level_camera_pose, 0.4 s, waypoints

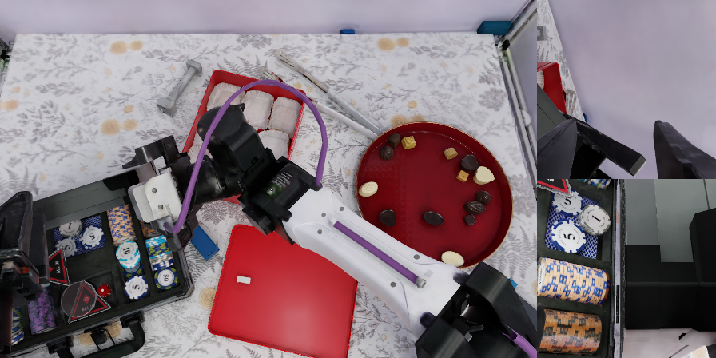R -183 560 178, -95 24 -19, -28 -50 82, 88. L -265 428 114, -27 18 95, 15 -96 23, 42. Camera 755, 1 94 34, 100 -1 0
R454640295405524481472450582088 L434607278473518595515404523042

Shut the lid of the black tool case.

R458642280403521490477418552088 L434610277482537591546422541042
